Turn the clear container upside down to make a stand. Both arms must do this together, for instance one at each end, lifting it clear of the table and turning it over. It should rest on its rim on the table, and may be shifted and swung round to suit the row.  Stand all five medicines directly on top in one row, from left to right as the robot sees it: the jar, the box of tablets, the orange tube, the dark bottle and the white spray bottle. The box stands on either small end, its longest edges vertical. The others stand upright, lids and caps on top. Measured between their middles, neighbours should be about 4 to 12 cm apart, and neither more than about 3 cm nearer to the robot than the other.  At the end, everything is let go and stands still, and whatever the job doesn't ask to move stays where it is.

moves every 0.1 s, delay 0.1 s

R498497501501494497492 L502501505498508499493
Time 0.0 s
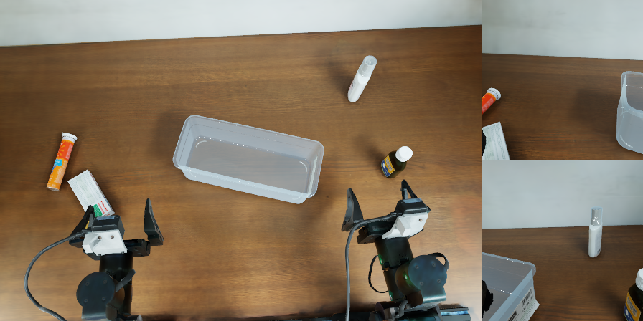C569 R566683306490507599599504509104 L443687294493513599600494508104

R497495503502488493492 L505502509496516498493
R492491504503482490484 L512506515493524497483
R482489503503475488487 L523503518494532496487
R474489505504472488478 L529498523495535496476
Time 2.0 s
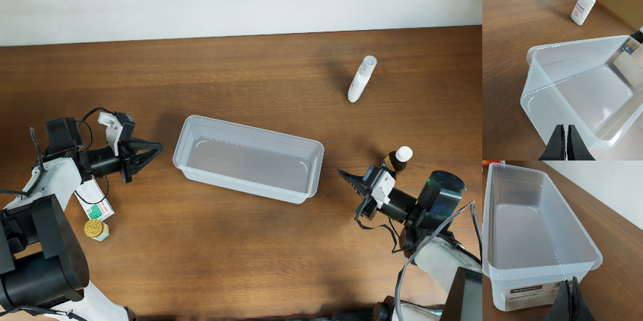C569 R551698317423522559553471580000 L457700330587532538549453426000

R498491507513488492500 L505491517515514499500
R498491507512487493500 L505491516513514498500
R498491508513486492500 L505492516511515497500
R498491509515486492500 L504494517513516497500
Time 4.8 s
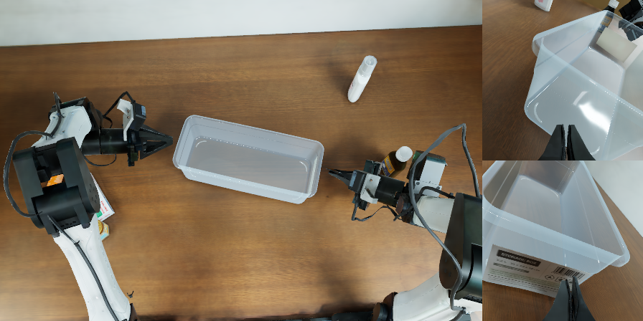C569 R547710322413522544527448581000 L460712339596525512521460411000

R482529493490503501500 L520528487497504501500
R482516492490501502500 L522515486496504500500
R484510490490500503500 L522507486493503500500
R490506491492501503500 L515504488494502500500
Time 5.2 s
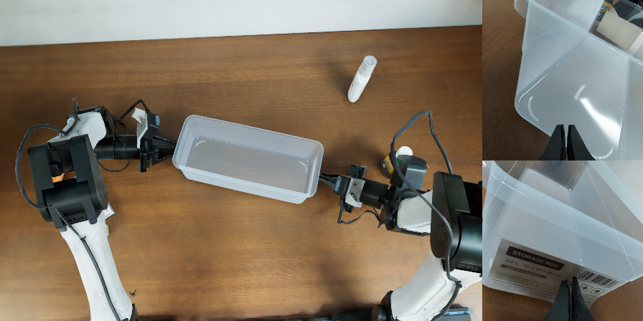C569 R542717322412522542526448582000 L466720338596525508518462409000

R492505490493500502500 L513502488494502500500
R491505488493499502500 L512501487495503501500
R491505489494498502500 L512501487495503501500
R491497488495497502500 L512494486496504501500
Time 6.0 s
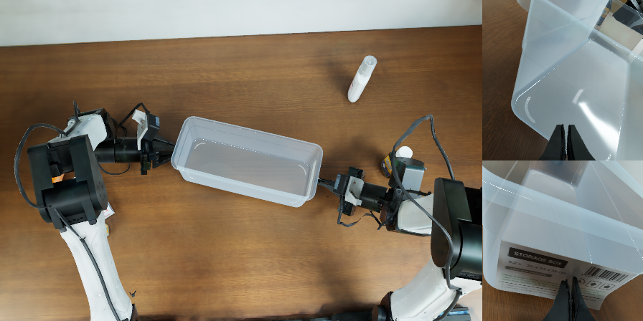C569 R541717319412526539528462588000 L466718335597524508518456412000

R491456494511488502500 L508459476502504501500
R491453492513487502500 L507460473503503501500
R490452492514487503500 L507461471503503501500
R490452492515487504500 L507463469502503501500
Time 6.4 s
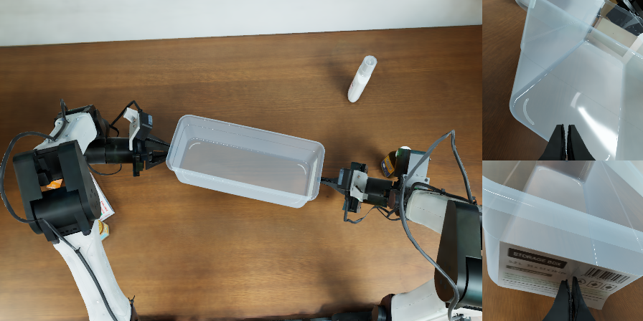C569 R540708316409528531521466592000 L464708331597524508518456412000

R490454492515486504500 L507465468502503501500
R491457492515487504500 L505468469502502501500
R492461495517489503500 L504471469502502501500
R493470497516492503500 L505480476502502501500
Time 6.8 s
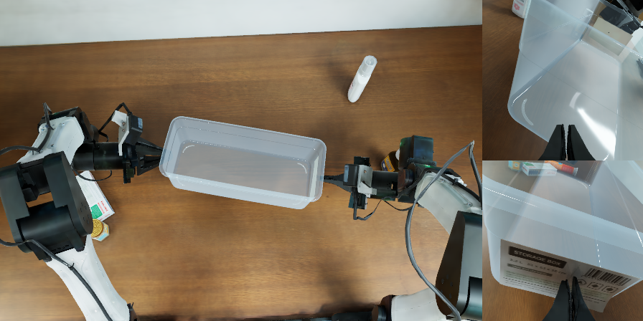C569 R539698314406527522512466593000 L463697324597523510520456412000

R494478499514494503500 L507488483502503502500
R494483499511496503500 L508494487501503502500
R494485499509497504500 L508495487500503502500
R494486498506498504500 L508495487500503502500
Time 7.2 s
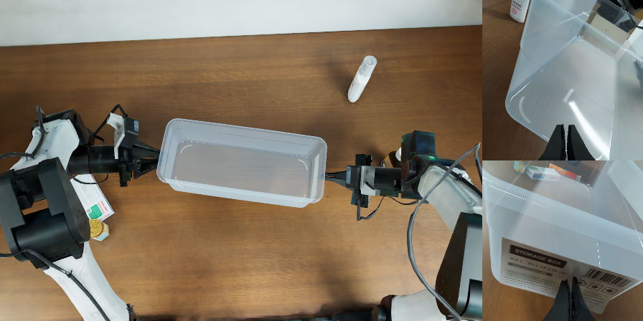C569 R538695313406527520507459591000 L462695322597523511520457412000

R494486498505498505500 L508494488500503502500
R494488497504498505500 L508495490500503502500
R494489498504498504500 L508498491500503501500
R494489498503498504500 L509499491499503501500
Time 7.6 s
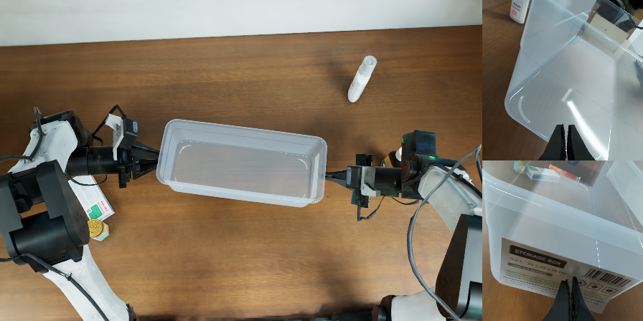C569 R538694313406526520507457590000 L462694321597523512521458412000

R494489497503498504500 L509499491499504501500
R494489498503498504500 L509499491499504501500
R494489498503498504500 L509499491499503501500
R494489498503498504500 L509499492499503501500
R494489498503498504500 L509499491499503501500
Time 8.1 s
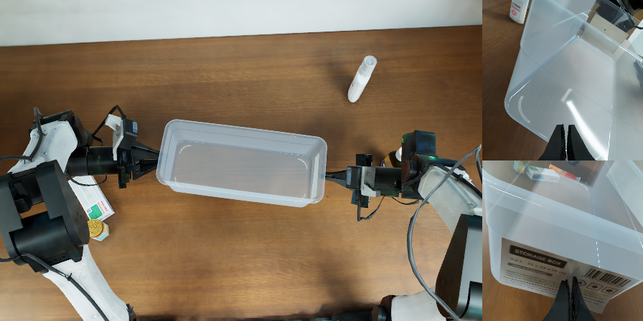C569 R538694313406526520507456590000 L462694321597523512521458412000

R494489498503498504500 L509499491499503501500
R494489498503498504500 L509499491499503501500
R494489498503498504500 L509498492499503501500
R494489498503498504500 L509498492499503501500
R492489497498499507500 L511498494493503501500
R490489496492499509500 L513497496487502500500
R490489495478503512500 L513497496473499498500
R491490496466506513500 L512497496462496497500
R491491495452509515500 L513497495449493496500
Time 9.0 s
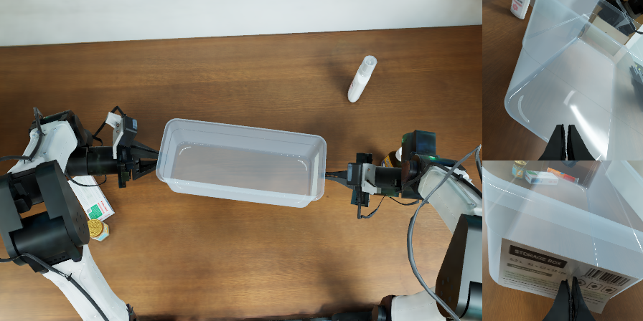C569 R538694314405525520511466593000 L462694321597523511522447418000

R491492495443511516500 L513498495440490495500
R491492495437513517500 L513497495434489494500
R491492495434513517500 L513496495431488493500
R491493494432514517500 L513496496430487493500
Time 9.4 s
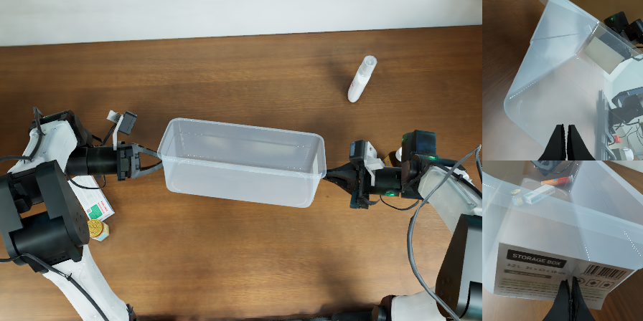C569 R538695314406526521526518595000 L462694320597523511525411462000

R491493495433514517500 L513496497430487493500
R491493494432514517500 L513495497430487493500
R491493493432513517500 L513495497430487493500
R491493493432513517500 L513495497430486493500
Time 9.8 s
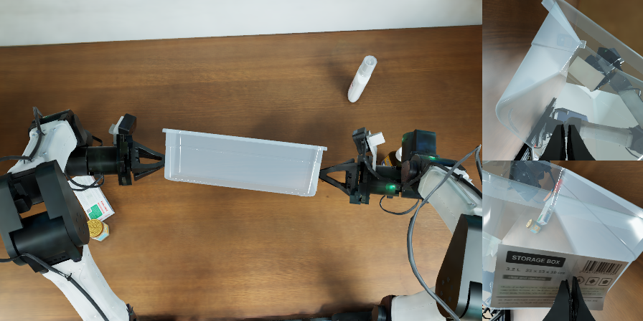C569 R538695313406527520534574558000 L462693319597522511518406529000

R491493494433513517500 L513495497430486493500
R492494495433513516500 L513495498430486493500
R492494494432513516500 L513495498430486493500
R492494495433513516500 L513494497430486493500
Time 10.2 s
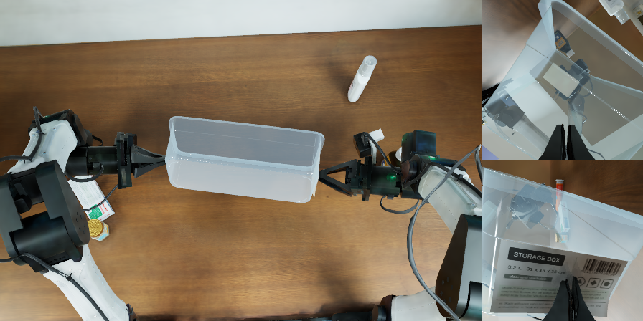C569 R538696311406527518527596496000 L462693319597522513502444583000

R492493496433514516500 L514494497430487493500
R492493496435513516500 L514494497432487493500
R492493496437513515500 L514494497434487493500
R492493495443511514500 L514495497440489494500
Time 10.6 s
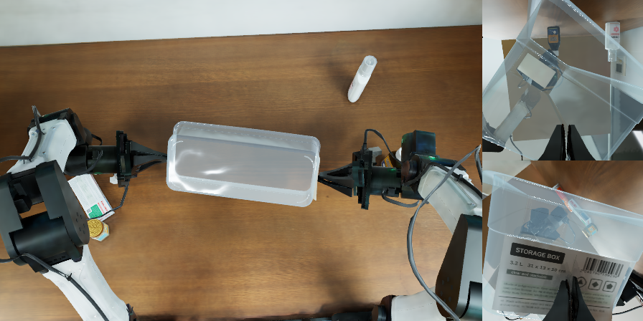C569 R538695310405527517510575435000 L462692320596523514485506599000

R492493495449510513500 L514495497445490494500
R490505505465505507500 L511507500462493497500
R489516515478500502500 L507520503476495500500
R490517514488498500500 L507519501485497501500
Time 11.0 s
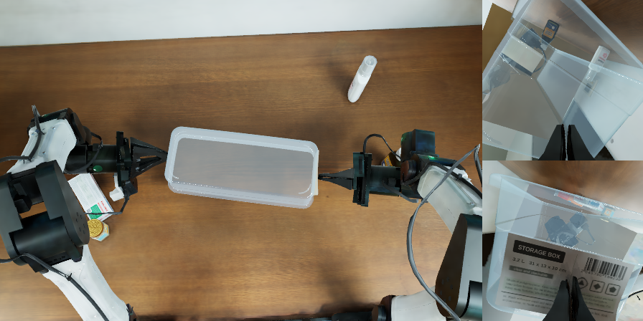C569 R537695311405527515497540408000 L462693322596525515474546585000

R490522517493496497500 L506523501486498501500
R489523521496494494500 L505527504487498502500
R488529527497493491500 L503533507488498504500
R488533525498493490500 L503536506487498505500
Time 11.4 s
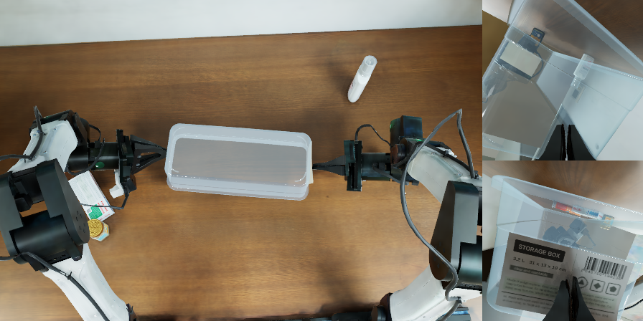C569 R536702319406532510501533406000 L460699326593531518468547583000

R489534520498493489500 L504534504487498505500
R491533516498494489500 L505533502488499504500
R493529511499495491500 L507529499489499503500
R495525508500496492500 L508527498490500502500
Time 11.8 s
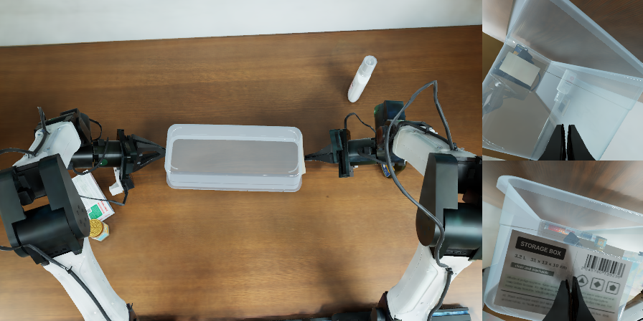C569 R534712326409542504510531405000 L458708330590540519462546580000

R496519503500497495500 L509520496491500501500
R496517500499498496500 L508519494491500500500
R498515497498498495500 L507517493492501500500
R500513498498499495500 L505514492492501501500
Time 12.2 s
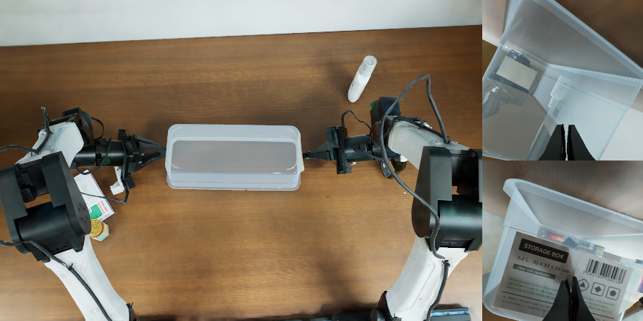C569 R534715328410544503512531406000 L457711331589542520460547579000

R503509498499499494500 L502509492492501501500
R506505498499499494500 L499505492493501501500
R511501499499499495500 L493501495495500501500
R516497500501499496500 L487497499
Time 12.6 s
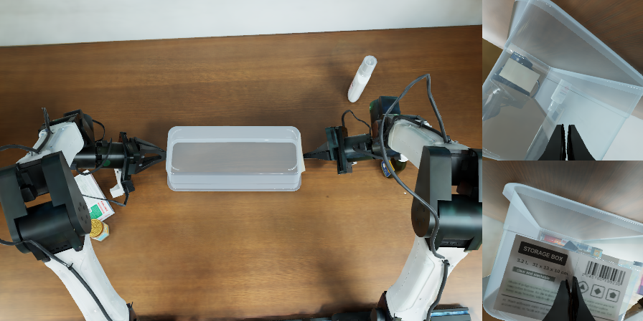C569 R534715328412547501513528405000 L458711329589543517461551577000

R520492503503500497500 L483491502
R522489503503501497500 L480488503
R519493504504501497500 L482494504
R513498504504501497500 L486501504
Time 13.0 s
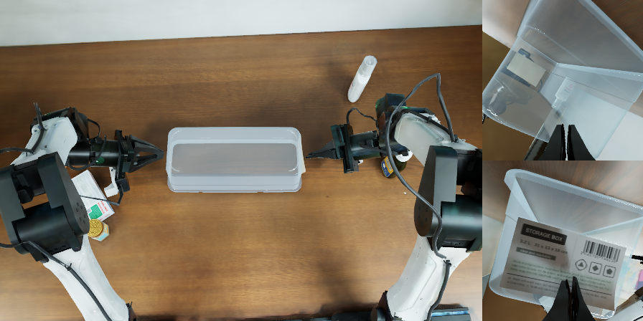C569 R537711327412547499515526405000 L456706328589543515462553576000

R509500503504500497500 L491505502
R509501502502501497500 L492505501
R509501503502501497500 L493505501
R509502502501501497500 L492505501
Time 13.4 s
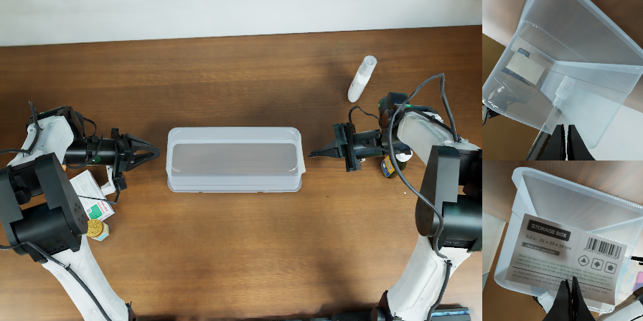C569 R538710328412547500515529405000 L455706329589543516462551577000

R508502502501501497500 L493505501
R505502501501501497500 L495504501
R503502500 L498502500
hold
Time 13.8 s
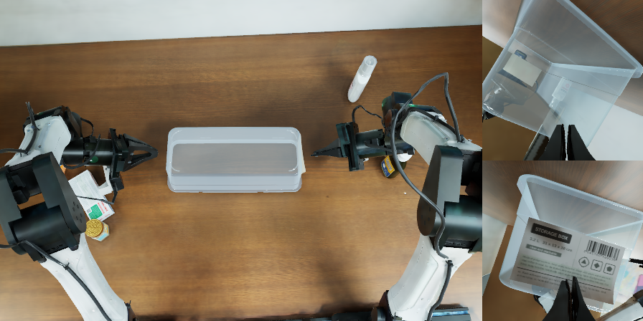C569 R539711328412548501515529405000 L453707329588544516461551577000

hold
hold
hold
hold
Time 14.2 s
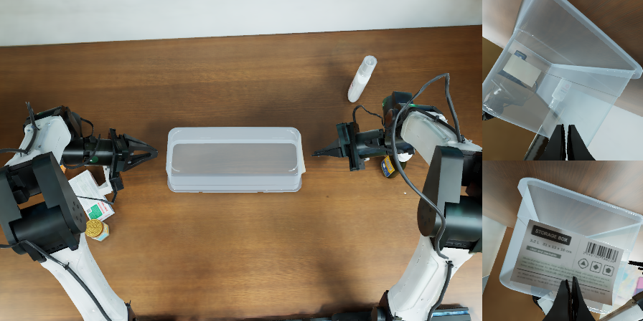C569 R540711328413549501515530406000 L453707329588544516461551576000

hold
R499501498
R499501498
R499501498
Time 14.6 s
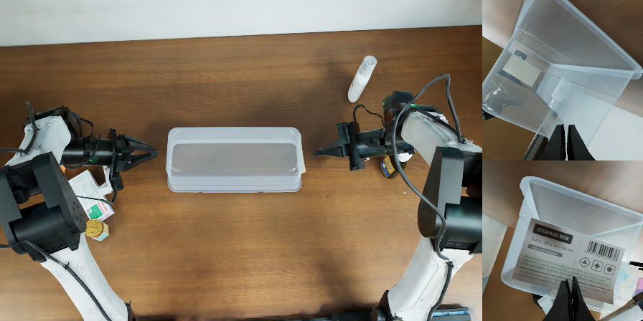C569 R540711328413549502515530406000 L453707329588544516461551576000

hold
hold
hold
hold
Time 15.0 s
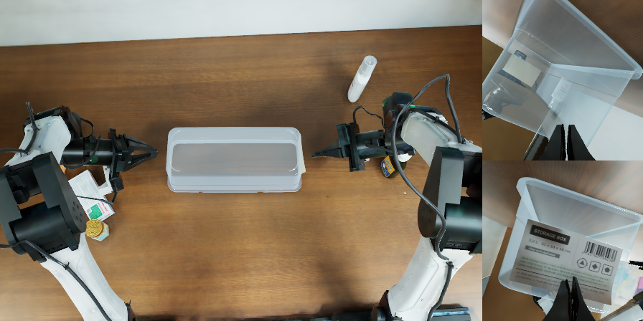C569 R540711328413549501515529405000 L453707329588544516461551576000

R501498498504496497514 L498500500506505504514
R502496496508493493506 L495500500512509508506
R504494495513491490500 L491501500518513512500
R505491495516489488500 L488501499520515514500
R505491492516488487508 L485500498521517515506
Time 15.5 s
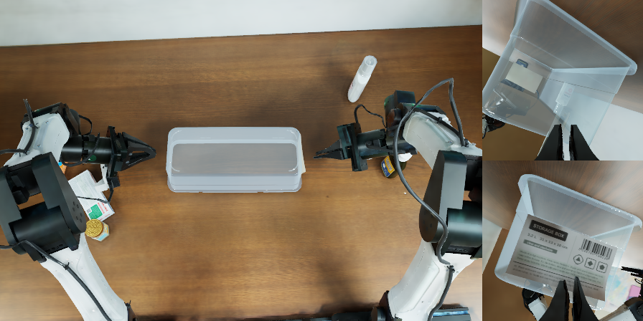C569 R541710327416554501521534408002 L451707329586549514463542583003

R506492490516487487508 L483499498522518515506
R507492488516487487510 L481498499523519515508
R507492486515487486506 L479498498523519515506
R509492484515487486509 L477497499523520515509
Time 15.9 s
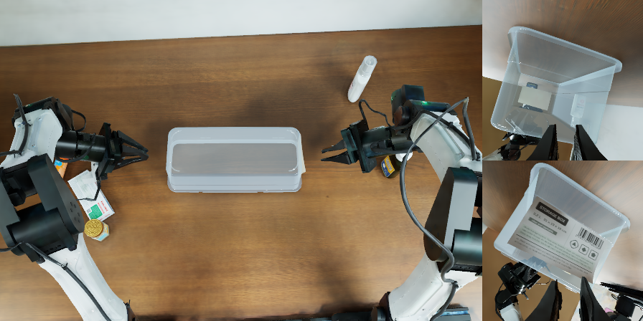C569 R544705325422563503534546418014 L447707328581557510472522593010

R511492483515486486507 L475497498522521516506
R513493483514486486510 L474496499521522516508
R516494484514486486507 L473497498521522516506
R519495485514486486510 L473498498520523515509
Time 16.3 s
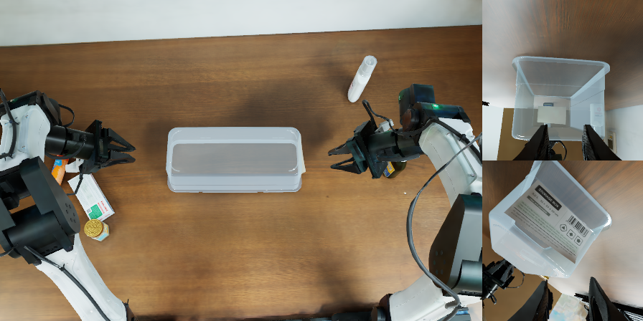C569 R547701320431572505549552430026 L440706327575566508488502599021

R522497486514487486508 L473499497519523515506
R525499488514487486511 L473499498518524515508
R526500489514487486507 L473501497516524515506
R527502490514486486510 L472501497516525514509
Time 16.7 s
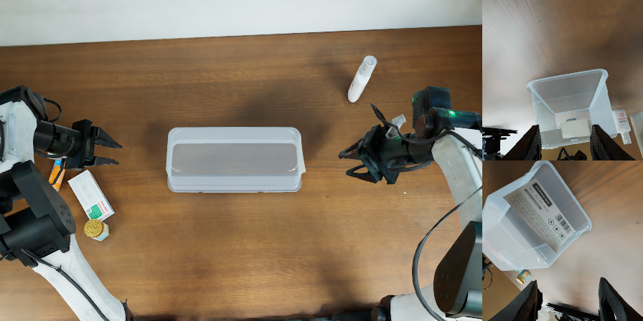C569 R554698317439579510562555444040 L432705327566574506508485598032

R527503491513486486507 L472503497515525514506
R527505492513486486510 L472503497514526514508
R527506493513486486507 L472502497513526514506
R527507494512486486511 L472502497512526514509
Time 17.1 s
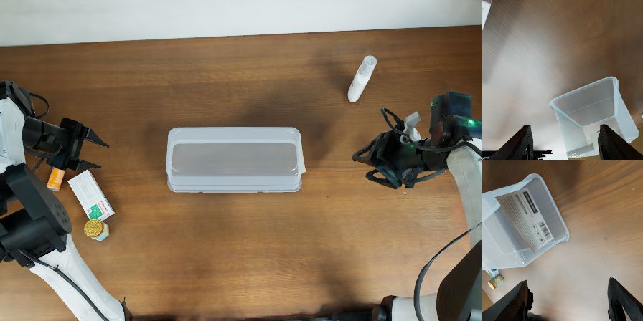C569 R563697315448584517574554459052 L423704326558582504531474591043

R528507497513485486508 L471502497511527514506
R528508499514485486510 L471502497510527514509
R528509499514485486507 L471502497510527513506
R527509499513485486507 L471502496509527513505
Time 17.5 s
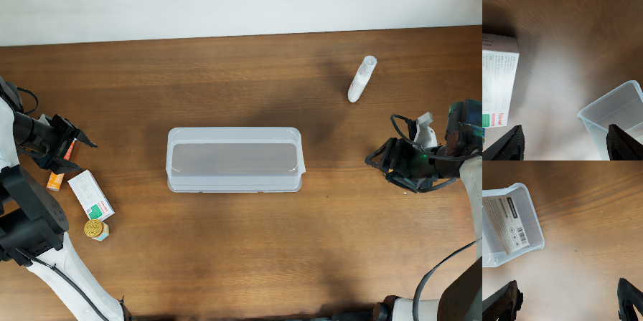C569 R572698315456587524583549475066 L415704325548588501554470579054

R527509499513486486500 L471502496508528513500
R526509499513486486500 L472503497507528513500
R525509499513486486500 L472503498506528513500
R523509500513485486500 L473503497505528513500
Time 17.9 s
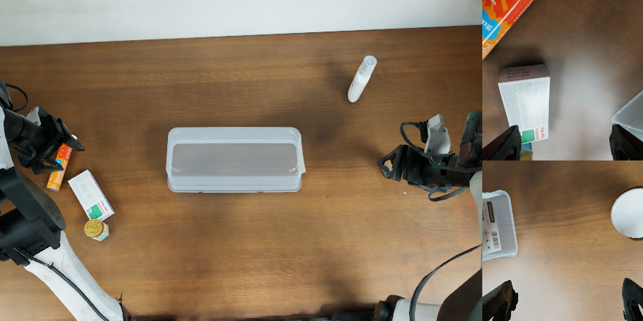C569 R581700316464587534591540491071 L407704325537593498574472561057

R522510500512485486500 L473503497505528513500
R520510500512486486500 L475503498504529513500
R519510500512486487500 L475504499503529513500
R516510500511486487500 L478506500502528512500
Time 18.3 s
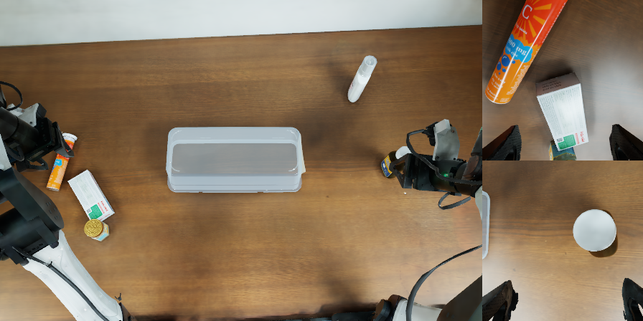C569 R588702318472585544596528507071 L400704324526596494589478540057

R513510501510487488500 L480507501502526512500
R507508501507489491500 L484506501502521510500
R504508501507490492500 L489506500500520509500
R503508503508490492500 L493508499499520508500
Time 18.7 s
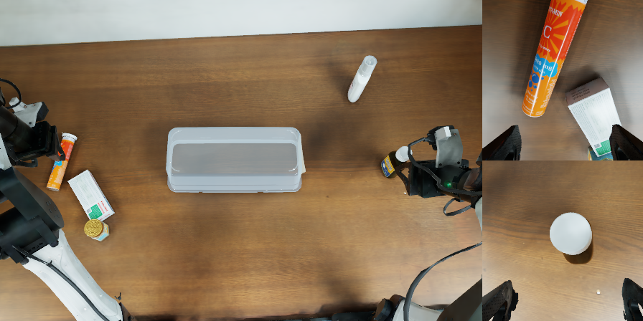C569 R593704319477583551597515520071 L395706324515599493597486520057

R501508503507491493500 L496509498498519508500
R499508503508490492500 L498511497497521508500
R497508504510490491500 L501510498496523509500
R496507502507491494500 L502506498497520507500
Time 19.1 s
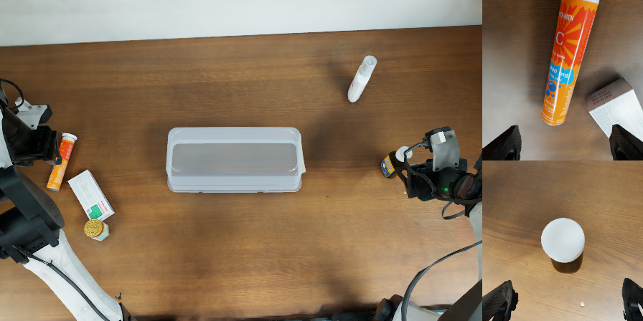C569 R594706321481579558596503528071 L392709325508599491600493505057

R495506500502493497500 L503501498498514505500
R495504500501495499500 L501498497499509504500
R496503501500496500500 L501497498500506503500
R496503500500497500500 L502496498500505503500
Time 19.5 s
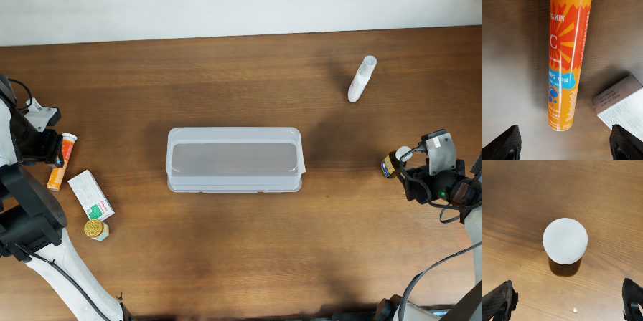C569 R594706322481577561595498532071 L392711325504599488600496494057

R496502501 L502495499500505503500
R497503500 L502493500501504502500
R498503500 L502492501501503502500
R499503500 L501493501
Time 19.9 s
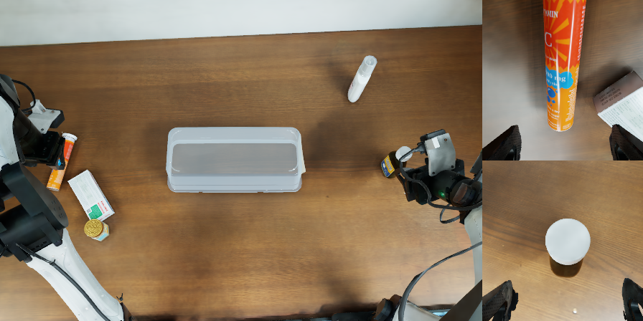C569 R594706322481577561594497533071 L392711324502599487599497490057

R499503500 L500496501
R500503500
R500503500
R500502500
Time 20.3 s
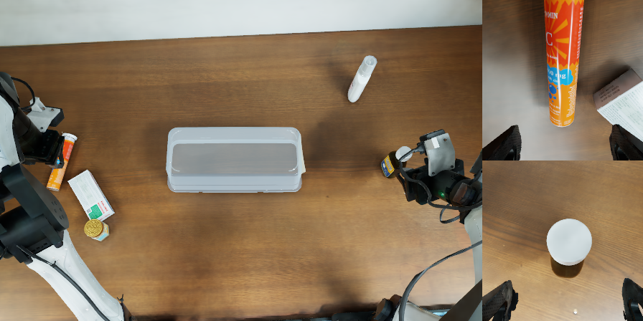C569 R594707322480577561594497534071 L392710324501599488599498489057

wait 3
L500510504
L500519507
L500531509
L502542507498501499500
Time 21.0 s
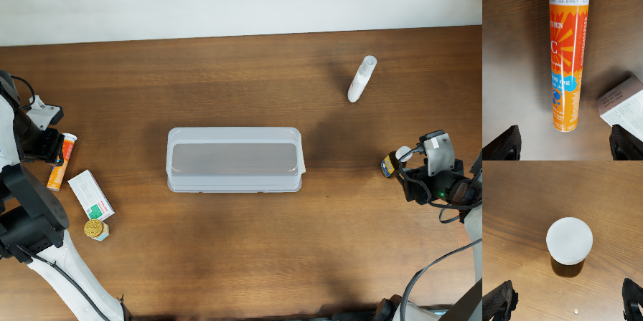C569 R594707322480577560594498534071 L392710327499600491599500489057

L504549502495501497500
L506549498493500496500
L505541497494500497500
L504533497495500497500
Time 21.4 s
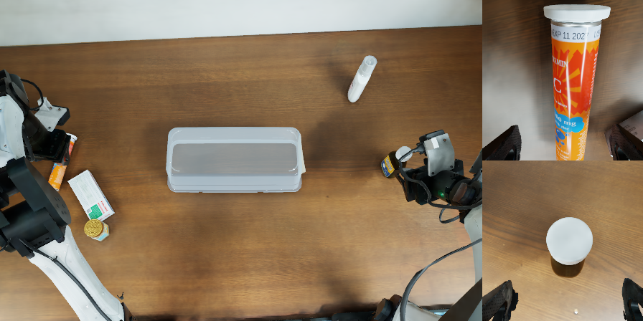C569 R594707322480577560594498534071 L391718330498600492599501488057

L504526495496499498494
L504523495496499498494
L504521494495499497487
L504519495496499498487
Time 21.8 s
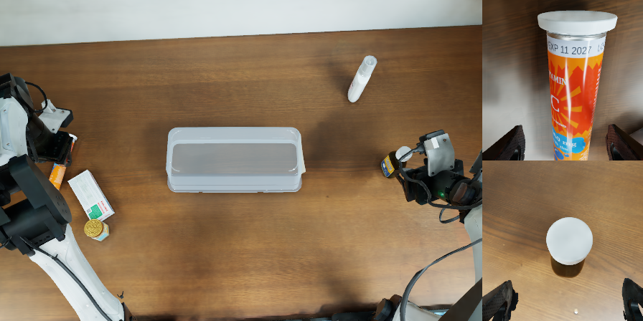C569 R594707322480577560594498534071 L392721330498600492599501487049

L503519495496499498487
L503519494496499498487
L503516495496499498487
L502511496497499498487
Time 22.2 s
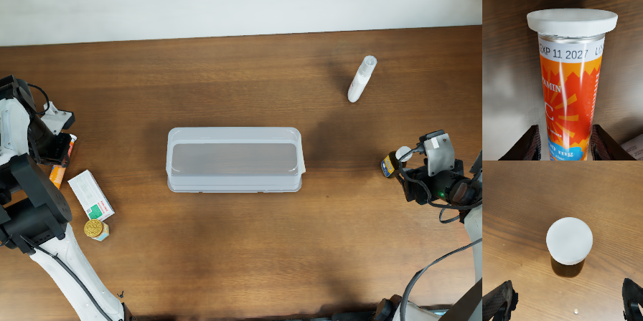C569 R594707322480577560594498534071 L392724330499600490599499488029

L501506498498500499487
L501506498498500499494
L501506498499500499494
L500496495499499499494
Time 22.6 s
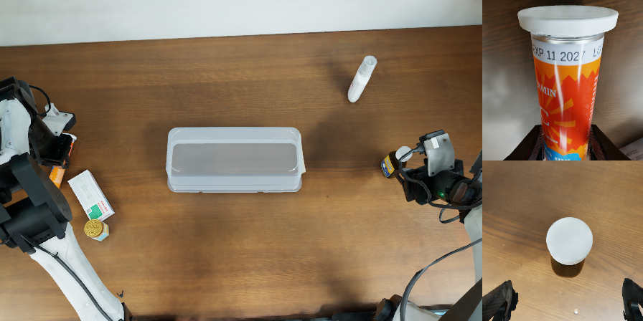C569 R594707322480577560594498534071 L392724329500599490599499488027

L500487491499499499504
L507471489507498500500
L515455486514497501500
L527441485521496501500
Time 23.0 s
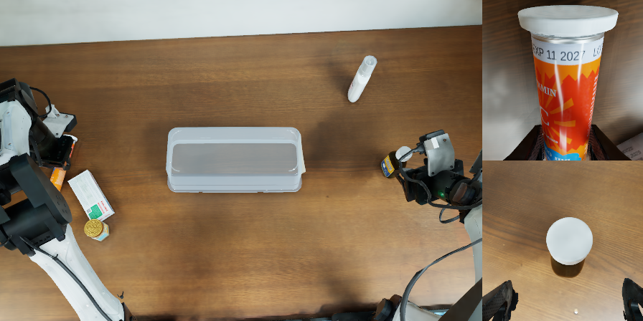C569 R594707322480577560594498534071 L394724327501599490599498489027

L532427494528495502500
L539421498531495502500
L546425499530495502500
L550433497529495501500
